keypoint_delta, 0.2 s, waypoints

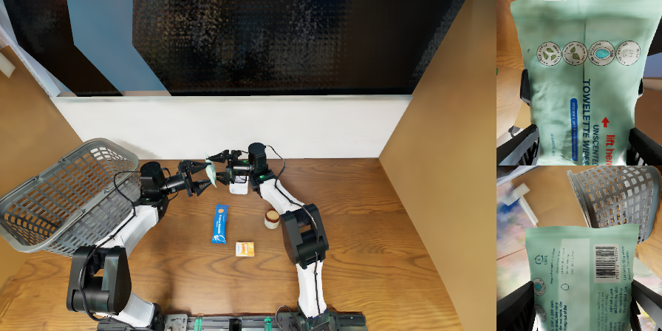R -136 608 502, -100 5 7, 2 94 -35, 69. L -136 595 463, 91 5 42, -10 -95 31, 64. Camera 916, 0 77 64, 100 0 0

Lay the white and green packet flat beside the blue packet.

R500501499500508498500493502 L500501500496469511503531490
